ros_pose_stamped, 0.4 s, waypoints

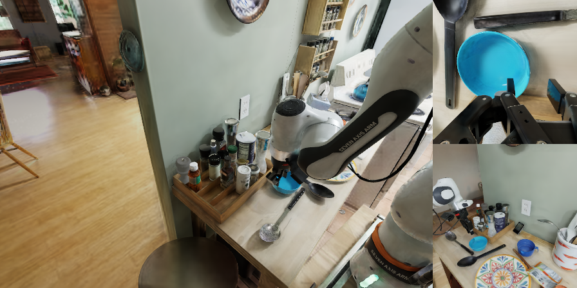R 354 10 92, 12 -27 -96, -7 96 -28, 43. Camera 29 536 644, 67 -48 -57, -59 -81 0
pose: {position: {x: 0.3544, y: 0.0101, z: 0.0917}, orientation: {x: -0.045, y: 0.988, z: -0.140, w: 0.052}}
gripper: {position: 0.0427}

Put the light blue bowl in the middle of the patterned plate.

pose: {position: {x: 0.3585, y: 0.0015, z: 0.0328}, orientation: {x: -0.042, y: 0.990, z: -0.130, w: 0.046}}
gripper: {position: 0.0419}
